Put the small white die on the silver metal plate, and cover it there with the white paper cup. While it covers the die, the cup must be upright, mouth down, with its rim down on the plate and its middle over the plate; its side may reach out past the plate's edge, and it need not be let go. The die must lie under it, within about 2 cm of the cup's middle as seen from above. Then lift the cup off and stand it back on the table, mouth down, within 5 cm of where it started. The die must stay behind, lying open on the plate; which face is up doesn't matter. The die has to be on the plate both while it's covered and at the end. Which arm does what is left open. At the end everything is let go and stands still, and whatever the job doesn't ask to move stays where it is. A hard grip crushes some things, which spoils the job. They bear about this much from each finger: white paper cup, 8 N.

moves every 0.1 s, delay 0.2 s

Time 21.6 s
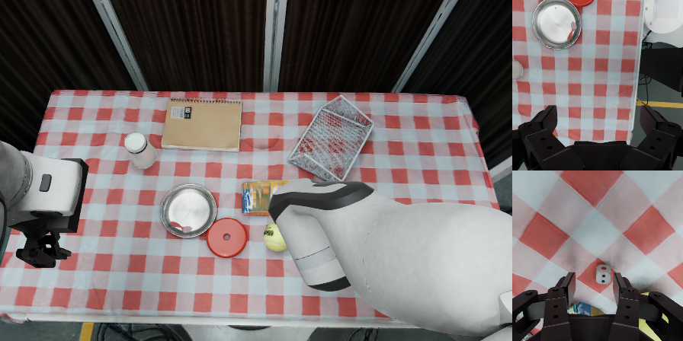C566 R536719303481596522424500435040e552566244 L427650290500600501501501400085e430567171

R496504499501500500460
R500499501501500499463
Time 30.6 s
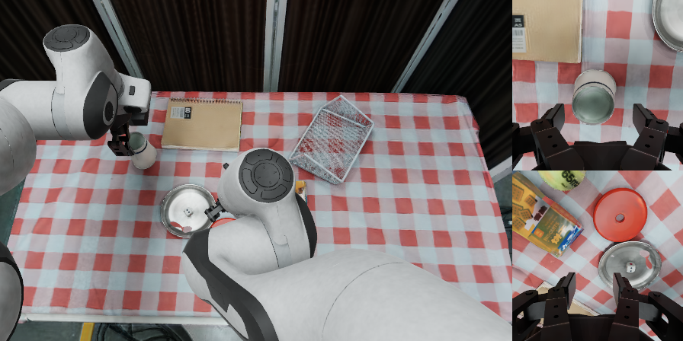C566 R492684315480595524424501435040e546560217 L428698356500600501501501400071e429574255

R543471493
R543471493
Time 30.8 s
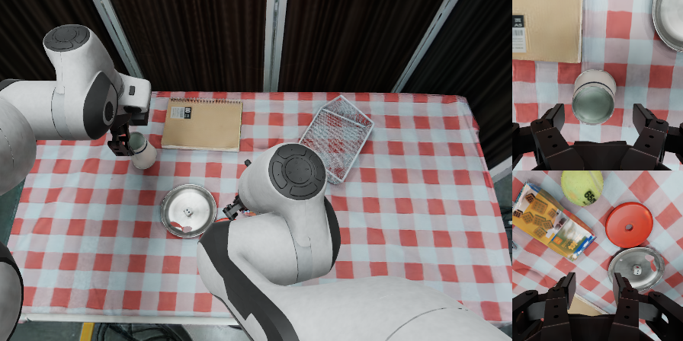C566 R504677313480595524424501435040e551559206 L428698356500600501501501400071e429574255

R541473494
R539474494
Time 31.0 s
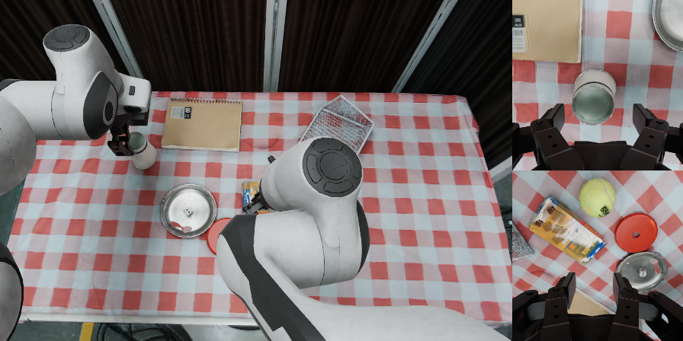C566 R513670312480595524424500435040e554560197 L428698356500600501501501400071e429574255

R531479495
R525483496
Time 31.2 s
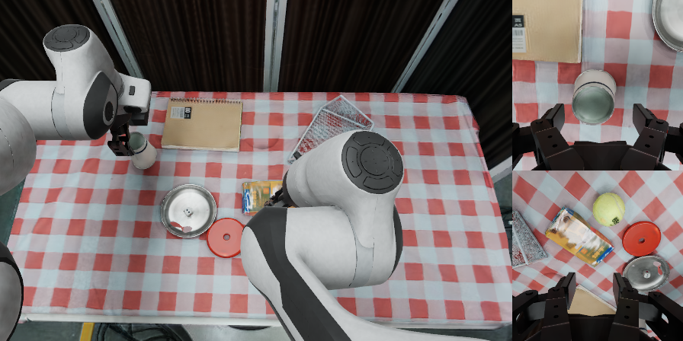C566 R520665311480595524424500435040e556561191 L428698356500600501501501400071e429574255

R512493498
R504499499
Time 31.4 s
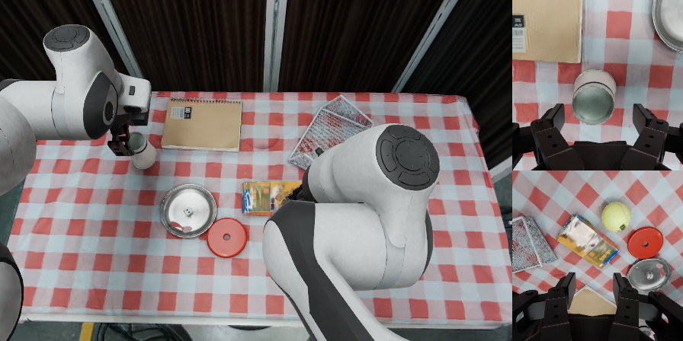C566 R525662311480595524424500435040e557562188 L428698356500600501501501400071e429574255

hold
hold
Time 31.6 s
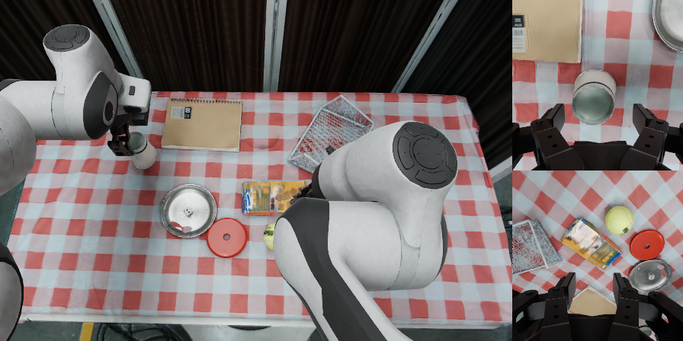C566 R525662311480595523424500435040e558562187 L428698356500600501501501400071e429574255

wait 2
L499502501
L499504503
L499504503
L499504504
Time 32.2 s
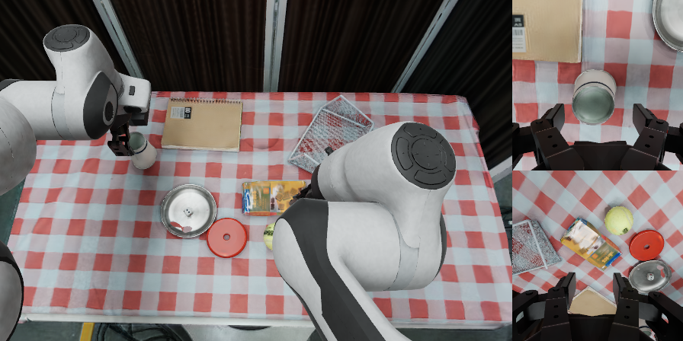C566 R525662310480595523424500435040e558562187 L428699357500600500501500400071e429575256

L499505503
L499504503
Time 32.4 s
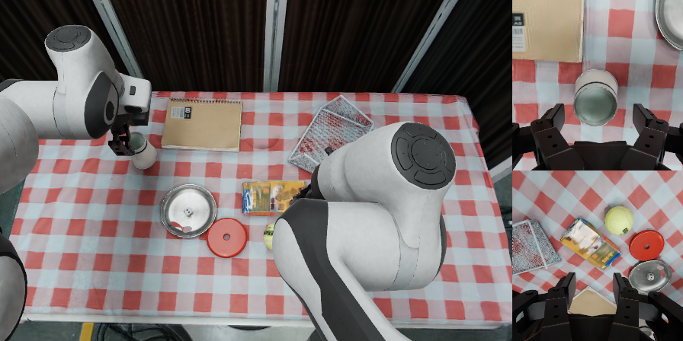C566 R525662310480595523424500435040e558562187 L428700357500600500502500400071e429575256

L499505502
L499505501
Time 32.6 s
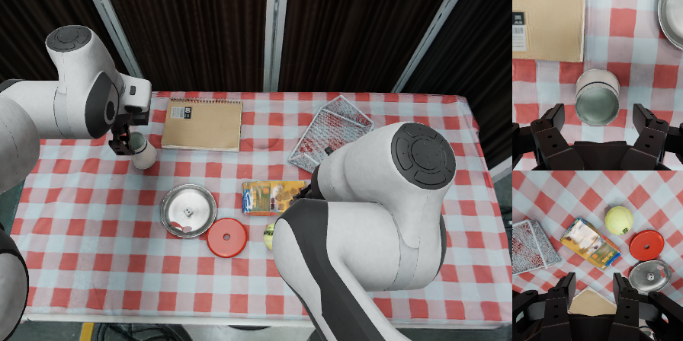C566 R525662310480595523424500435040e558562187 L427701358500600500502500400071e429576257

L499505500
L500506500500500500485
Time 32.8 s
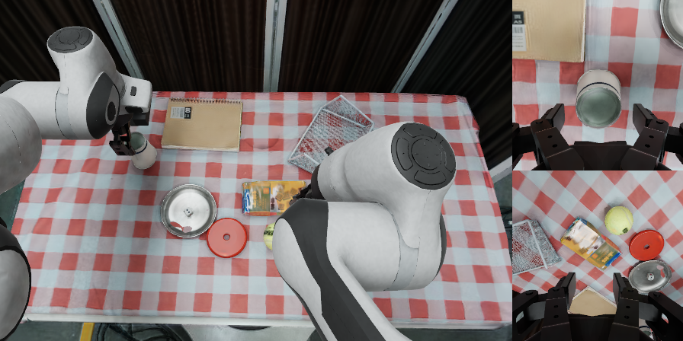C566 R525662310480595523424500435040e558562187 L427702358500600500502500400071e429576258

L500506500500500500485
L500506501500500500489
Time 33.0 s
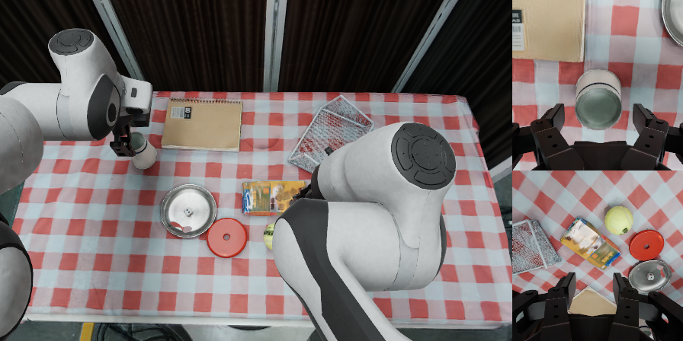C566 R525662310480595523424500435040e558562187 L427703358500600500502500400062e429577258

L500506501
L500505501
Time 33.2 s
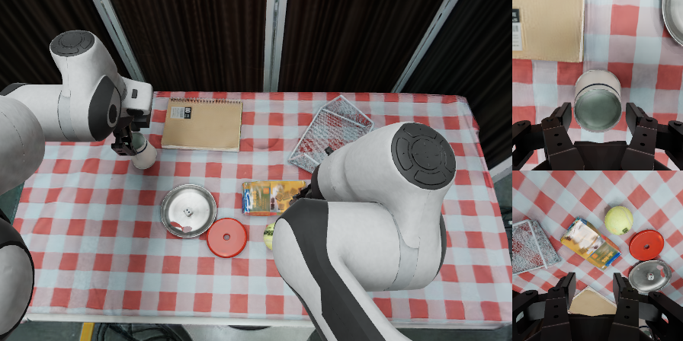C566 R525662310480595523424500435040e558562187 L427704358500600500502500400055e429577259

L500505501
L500506500
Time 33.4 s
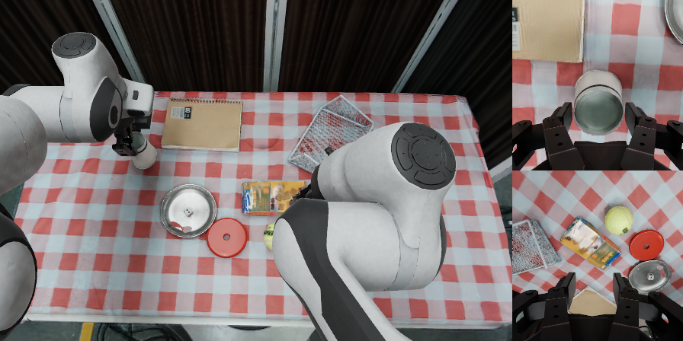C566 R525662310480595523424500435040e558562187 L427705358500600500502500400055e429578260

L500506500
L500505500
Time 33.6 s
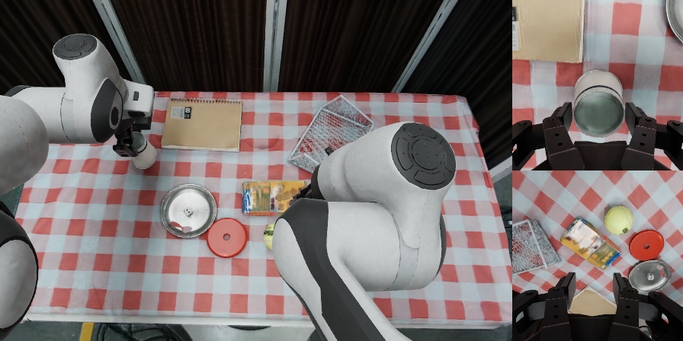C566 R525662310480595523424500435040e558562187 L427707358500600500502500400055e429578260

L500505501
L500506500
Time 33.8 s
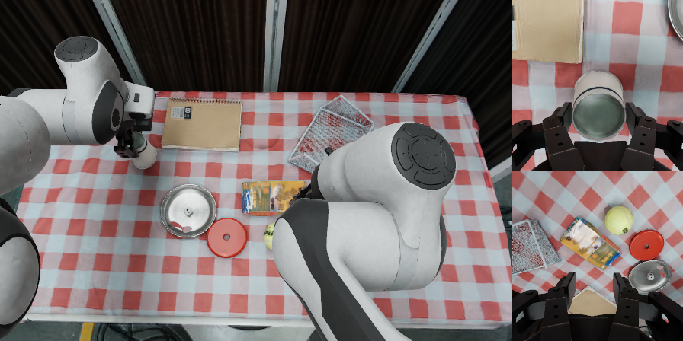C566 R525662310480595523424500435040e558562187 L427708358500600500502500400055e429579261

L500506500
L500505501
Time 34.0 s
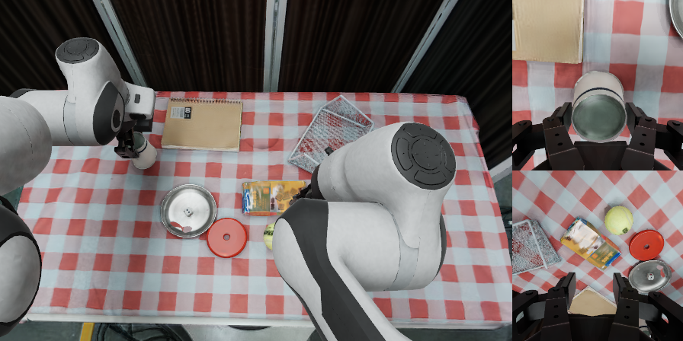C566 R525662310480595523424500435040e558562187 L427709358500600500502500400055e429579261

L500505501
L500506500
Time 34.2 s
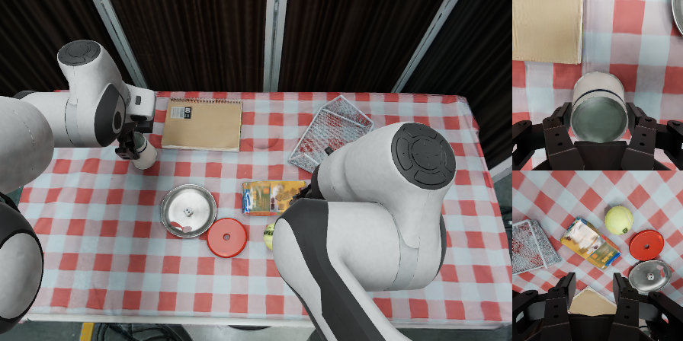C566 R525662310480595523424500435040e558562187 L427710358500600500502500400055e429579262

L500500500
hold
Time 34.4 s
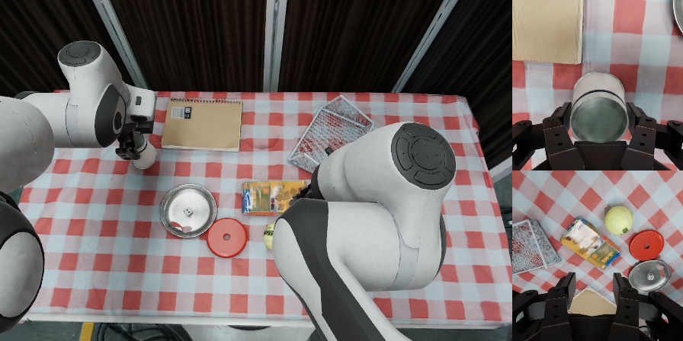C566 R525662310480595523424500435040e558562187 L427710358500600500502500400056e429579261

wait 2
L500496500
L500493500
L500485499
L500480498
L500479498
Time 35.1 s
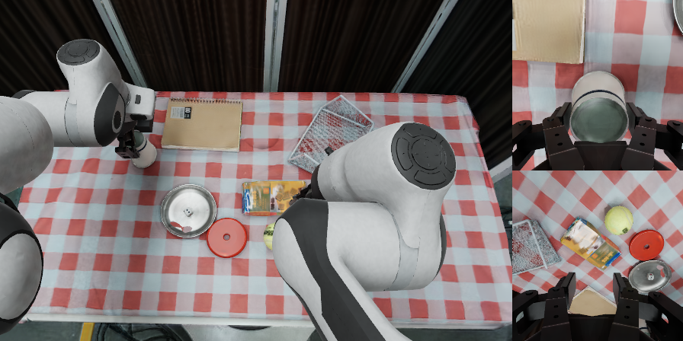C566 R525662310480595523424500435040e558562187 L427708358499600500502500400056e429578260

L500483498
L500493499
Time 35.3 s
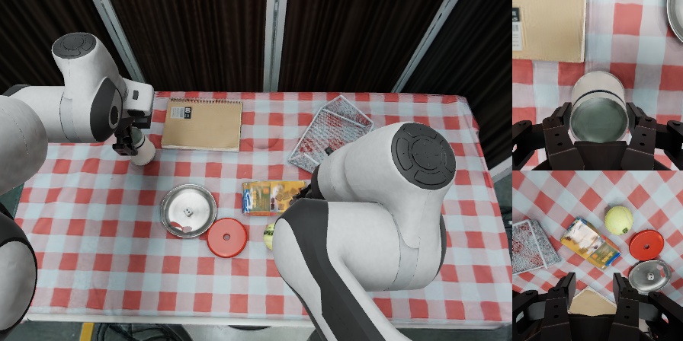C566 R525662310480595523424500435040e558562187 L427703358499600500502500400056e429577258

hold
hold
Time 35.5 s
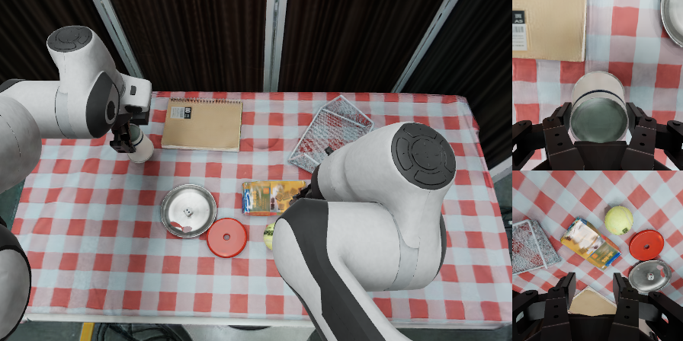C566 R525662310480595523424500435040e558562187 L427701358499600500502500400056e429576257

hold
hold
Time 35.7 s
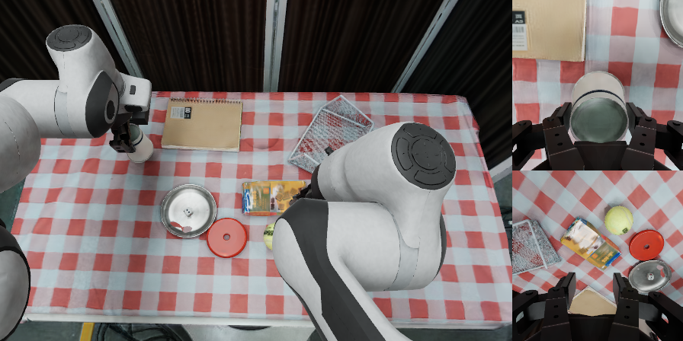C566 R525662310480595523424500435040e558562187 L427701358499600500502500400056e429576257

hold
L505500494
L510500488
L518500479
L521499475
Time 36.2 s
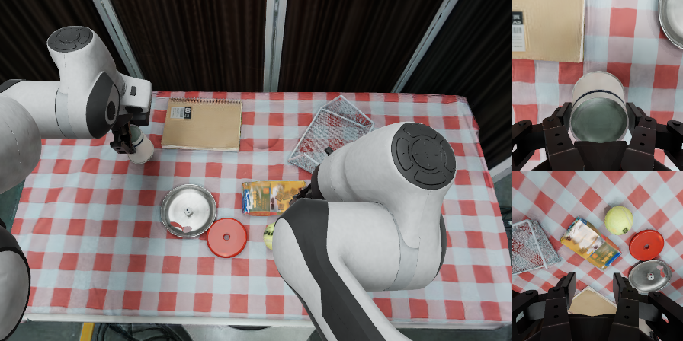C566 R525662310480595523424500435040e558562187 L429701356500600499501499400056e429575256

L523500472
L522500472
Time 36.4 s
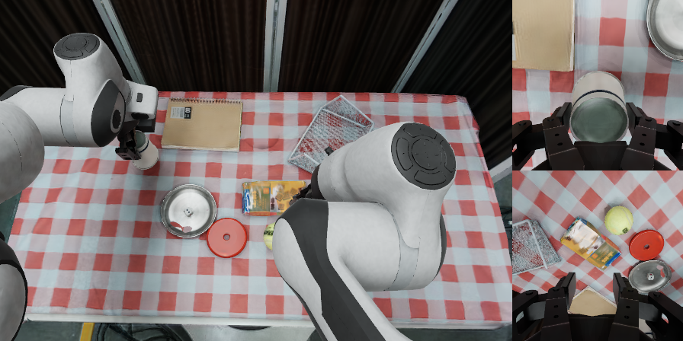C566 R525662310480595523424500435040e558562187 L435701349500600499501499400056e431572252

L517500478
L517500479
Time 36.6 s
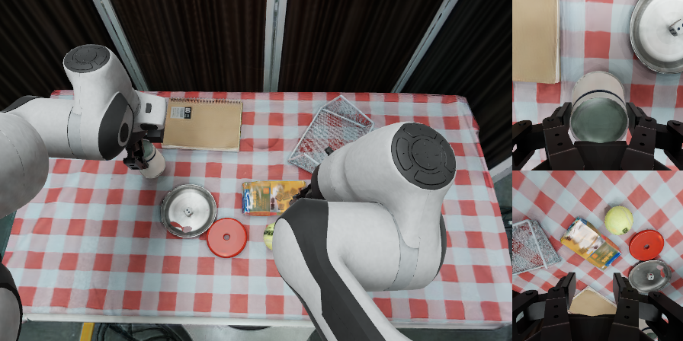C566 R525662310480595523424500435040e558562187 L438702345500600499501499400056e432571250

L519500477
L519500478
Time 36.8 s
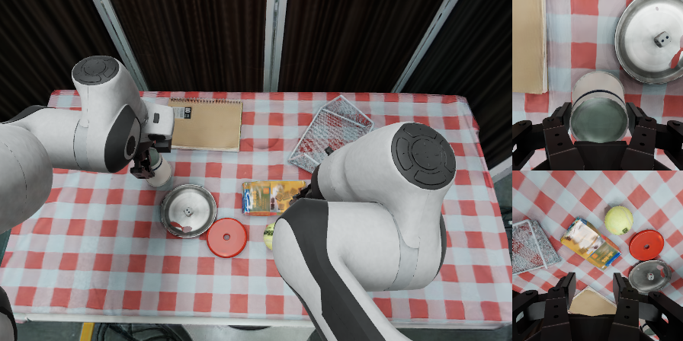C566 R525662310480595523424500435040e558562187 L443702340500600499501499400056e433569246

L519499477
L518499477
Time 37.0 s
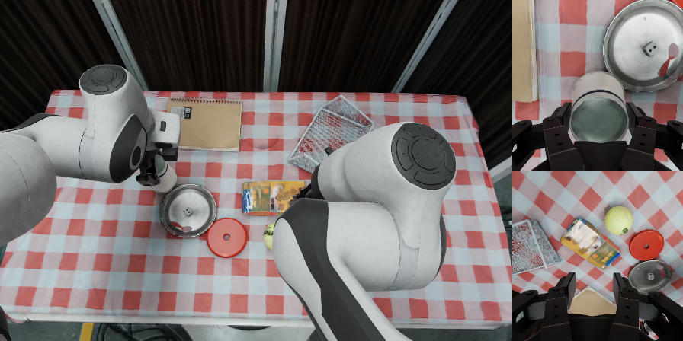C566 R525662310480595523424500435040e558562187 L447702335500600500501500400056e434567244

L518500478
L516500481
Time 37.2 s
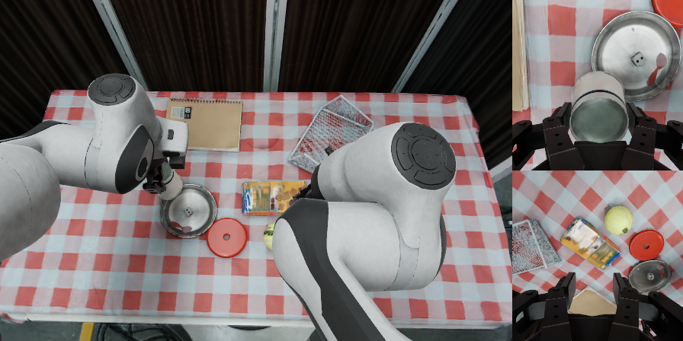C566 R525662310480595523424500435040e558562187 L450702331500600499501499400056e434566241

L512500485
L510500486
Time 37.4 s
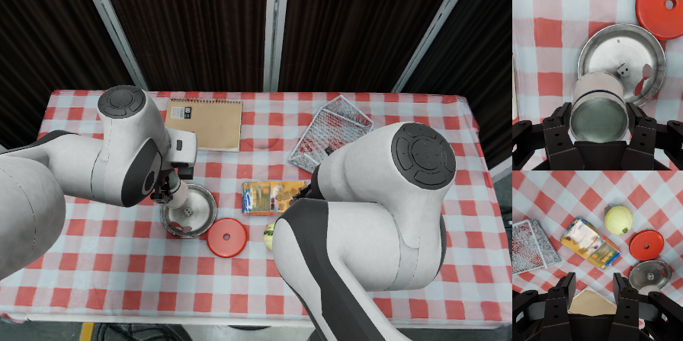C566 R525662310480595523424500435040e558562187 L454702327500600500501500400056e435565239

L510499488
L506499492
